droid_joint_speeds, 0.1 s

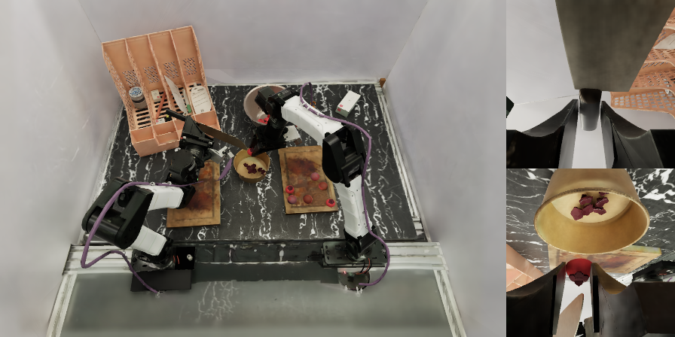R joints 33 125 111 -71 -14 109, 343 0 111, -7 24 -97, -97 -24 1, 26. L joints -26 84 21 65 -17 109, 379 208 228, 99 -16 4, 9 30 -95, 22. Camera -203 23 971, 48 -1 -88, -4 -100 -1

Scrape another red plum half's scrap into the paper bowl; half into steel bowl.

[0.00, 0.01, 0.04, -0.03, -0.20, 0.01, 0.74, -0.01, -0.01, -0.01, 0.00, 0.06, 0.00, 1.00]
